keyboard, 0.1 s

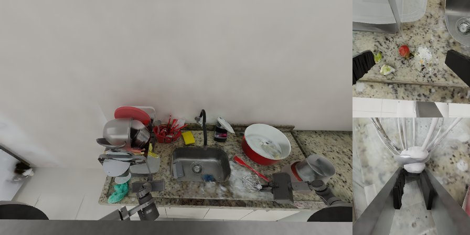R 556 1042 332, -54 82 20, 35 0 94, 20. L -146 949 337, -2 89 45, 100 0 5, 96. Base. Camera 1061, 0 74 68, 100 0 0

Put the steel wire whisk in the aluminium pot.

R> a2 r4 s1 x20 L> x1
